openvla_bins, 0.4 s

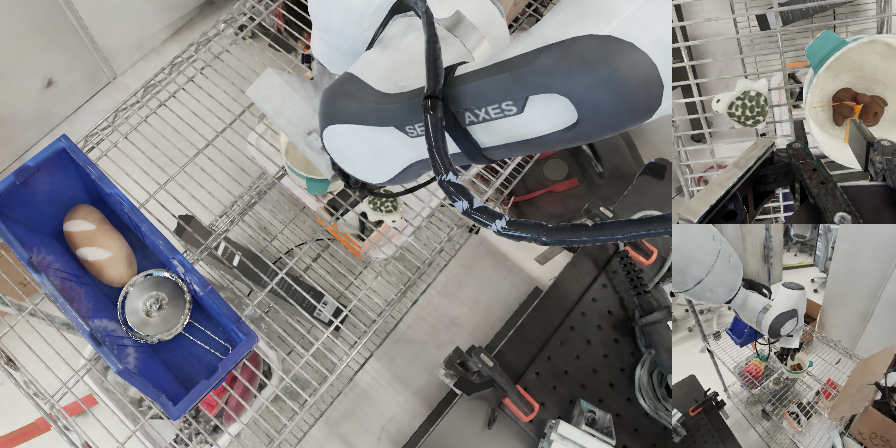R 18 -105 731, 0 34 94, -68 -70 25, 37. Camera 748, 0 -35 -94

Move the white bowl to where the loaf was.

132 134 124 130 125 122 108
